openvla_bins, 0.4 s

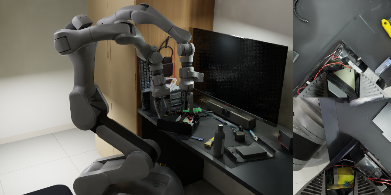R 106 101 1916, 19 97 15, 92 -23 31, 50. L 236 64 1873, 6 98 19, 31 16 -94, 57. Camera 818, 0 -94 -34

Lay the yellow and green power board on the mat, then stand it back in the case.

134 129 123 127 104 119 63 128 128 128 128 128 128 124
